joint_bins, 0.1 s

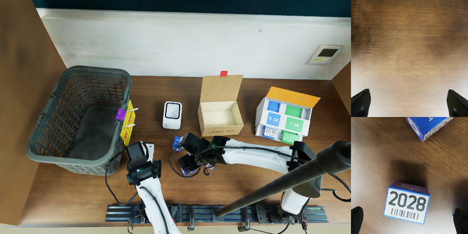R joints 63 107 75 -41 5 29, 200 112 93, 22 24 -95, 59 -80 -6, 89. L joints 24 41 29 -54 9 22, 166 294 104, 42 1 -91, 2 -100 0, 75. Camera -119 211 940, 54 -3 -84, 0 -100 4

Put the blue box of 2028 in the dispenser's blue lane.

129 128 129 124 129 131 228 128 128 128 128 128 128 194
